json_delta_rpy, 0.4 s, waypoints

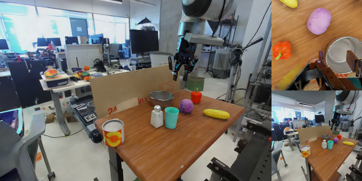R 618 -56 141, 5 10 -99, 36 93 11, 45. Camera 266 426 293, 77 -54 -34, -57 -82 -1

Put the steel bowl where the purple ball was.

{"arm": {"position": {"x": 41.9, "y": -6.2, "z": -22.4}, "rotation": {"roll": 4.7, "pitch": -1.3, "yaw": 1.0}}}
